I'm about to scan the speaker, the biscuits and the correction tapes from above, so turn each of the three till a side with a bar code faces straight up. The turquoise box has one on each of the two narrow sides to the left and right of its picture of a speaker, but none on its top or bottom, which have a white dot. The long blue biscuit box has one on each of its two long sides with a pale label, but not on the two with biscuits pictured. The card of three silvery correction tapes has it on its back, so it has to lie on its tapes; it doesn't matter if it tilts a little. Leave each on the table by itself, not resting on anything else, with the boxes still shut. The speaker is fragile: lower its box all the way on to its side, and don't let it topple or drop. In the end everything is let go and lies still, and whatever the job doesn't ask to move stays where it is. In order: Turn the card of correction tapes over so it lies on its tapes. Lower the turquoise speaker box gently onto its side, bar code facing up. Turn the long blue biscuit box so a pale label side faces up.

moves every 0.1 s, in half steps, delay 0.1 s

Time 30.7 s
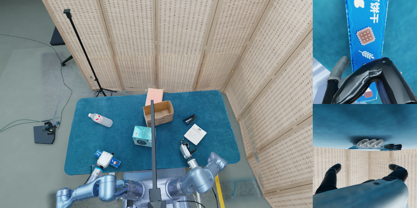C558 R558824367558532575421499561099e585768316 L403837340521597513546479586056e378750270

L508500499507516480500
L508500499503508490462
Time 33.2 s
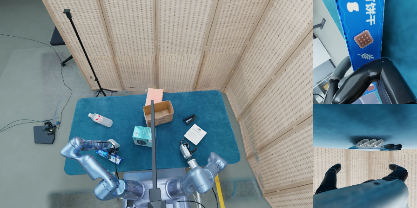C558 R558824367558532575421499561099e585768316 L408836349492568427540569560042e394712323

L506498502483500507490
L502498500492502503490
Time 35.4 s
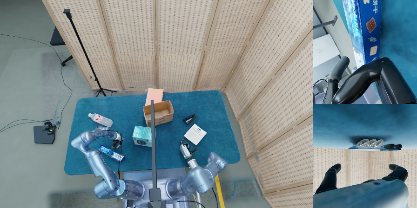C558 R558824367558532575421499561099e585768316 L414829360489560421537576553056e404711331

L490404505500500500524
L480398505500500500524
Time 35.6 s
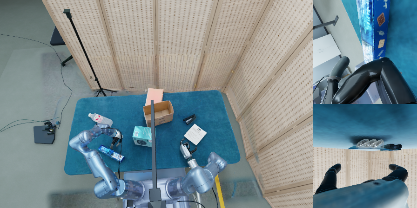C558 R558824367558532575421499561099e585768316 L414820361489560421537576553061e403705328

L470402502500498500529
L466410498500498500520
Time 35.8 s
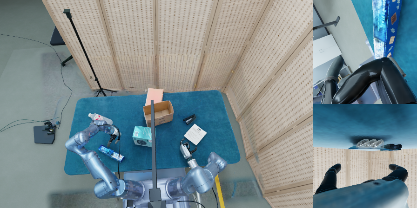C558 R558824367558532575421499561099e585768316 L412810362488561421537576553080e402700324

L476450498500498500511
L492484499
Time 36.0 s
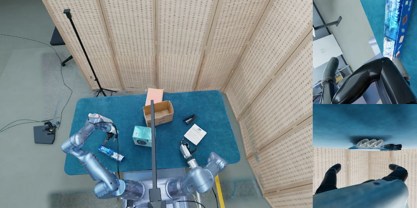C558 R558824367558532575421499561099e585768316 L409802362489561421537576553093e401696321

L500502496
hold
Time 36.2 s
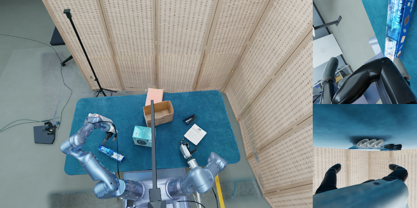C558 R558824367558532575421499561099e585768316 L408801362489561421537576553093e400695320

hold
hold
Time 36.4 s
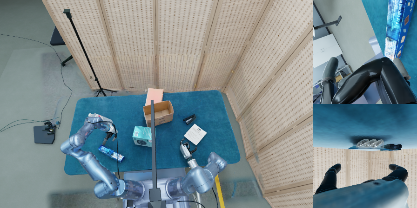C558 R558824367558532575421499561099e585768316 L408801362489561421537576553093e400695320

hold
hold
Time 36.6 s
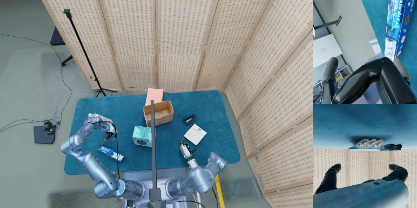C558 R558824367558532575421499561099e585768316 L408801362489561421537576553093e400695320

hold
hold
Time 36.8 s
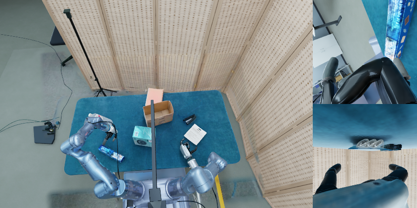C558 R558824367558532575421499561099e585768316 L408801362489561421537576553093e400695320

hold
hold
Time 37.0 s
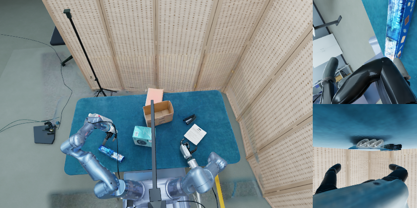C558 R558824367558532575421499561099e585768316 L408801362489561421537576553093e400695320

hold
hold
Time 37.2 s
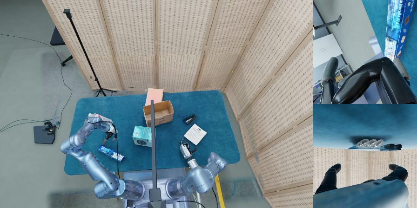C558 R558824367558532575421499561099e585768316 L408801362489561421537576553093e400695320

hold
hold
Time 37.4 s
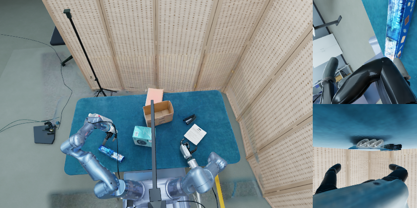C558 R558824367558532575421499561099e585768316 L408801362489561421537576553093e400695320

done
